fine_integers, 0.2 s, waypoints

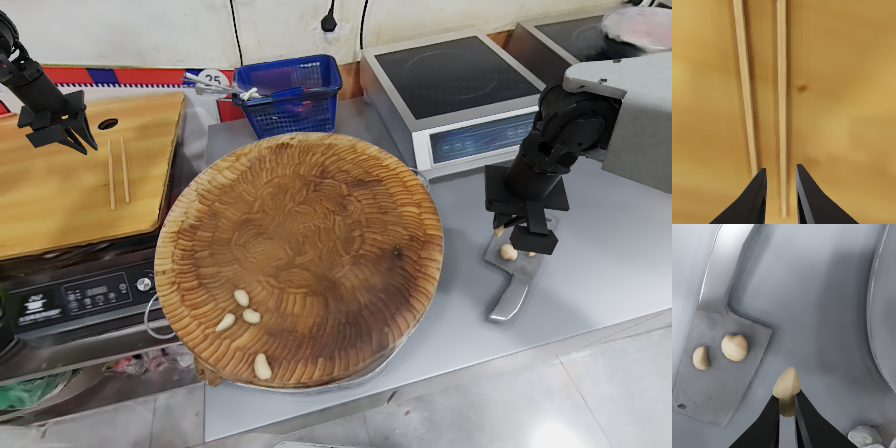R 506 -236 136, 1 0 -100, 15 99 0, 9. L 641 544 176, -1 0 -100, -50 87 0, 17. Camera 198 -15 555, 57 9 -81, 7 -100 -6
50565,-23585,13559,2389,31228,20,895,64054,54418,17550,8087,-30309,-31,1741

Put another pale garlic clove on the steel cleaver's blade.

52144,-25915,11203,3113,31243,-14,187,64043,54435,17567,8086,-30309,-34,1836
